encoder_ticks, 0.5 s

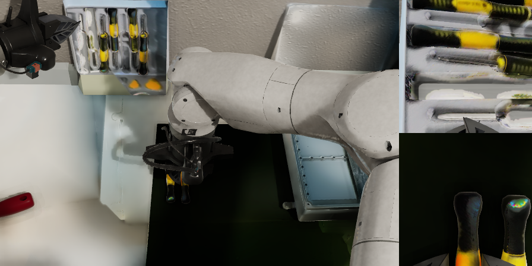R joints 5 -71 -39 -76 -1 -37 53, 427 -85 20, -14 0 -99, 0 100 0, 21. L joints 54 -63 -70 -73 38 -29 -37, 644 116 187, 66 -67 -33, -36 10 -93, 0. Camera -5 -7 922, 50 -10 -86, -5 -99 9
2100,1240,1606,1186,2033,1626,2654,21,2663,1326,1257,1216,2480,1718,1622,0

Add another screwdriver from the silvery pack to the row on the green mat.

2139,1267,1632,1134,1902,1593,2579,20,2663,1326,1257,1216,2480,1718,1622,0
